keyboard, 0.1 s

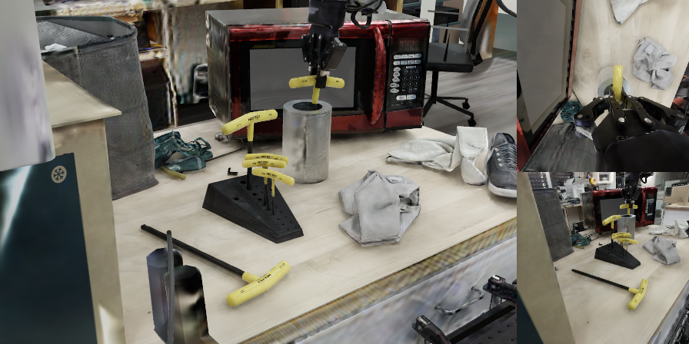R 122 330 1231, -10 99 -9, 46 -3 -89, 21. Camera 533, 0 40 92, 100 0 0

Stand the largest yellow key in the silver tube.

> x21
